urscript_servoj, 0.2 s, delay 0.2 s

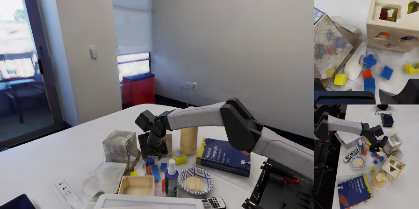R joints 5 166 145 -40 19 33, 614 25 98, 50 -28 -82, -54 -84 -4, 57. Camera 174 512 619, 60 -71 -37, -77 -63 -2
servoj([0.0926, 2.8937, 2.5298, -0.6906, 0.3284, 0.5820])
rq_move(59)

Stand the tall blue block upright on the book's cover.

servoj([0.0921, 3.0185, 2.5865, -0.6801, 0.3223, 0.5743])
rq_move(58)
